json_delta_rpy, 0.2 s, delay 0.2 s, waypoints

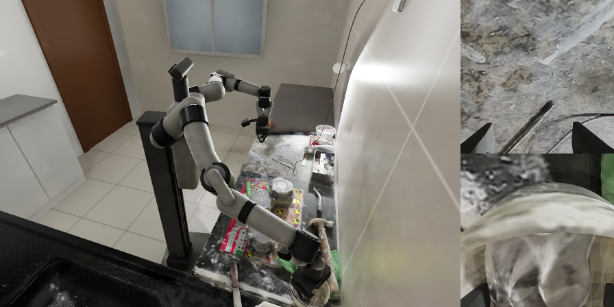R 510 -496 47, 8 -8 -99, 69 72 0, 61. L 365 221 146, 0 -1 -100, 0 100 -1, 42. Base. Camera 311 -889 803, -8 82 -56, 100 10 0

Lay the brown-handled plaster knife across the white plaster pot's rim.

{"right": {"position": {"x": -2.3, "y": 2.9, "z": -1.5}, "rotation": {"roll": 0.0, "pitch": 0.8, "yaw": 0.2}, "grip": 0.66}, "left": {"position": {"x": -0.1, "y": 0.0, "z": 0.1}, "rotation": {"roll": -0.4, "pitch": 0.4, "yaw": 0.2}, "grip": 0.47}, "base": {"forward": -0.1, "left": 0.0, "turn_left": 0.0}}
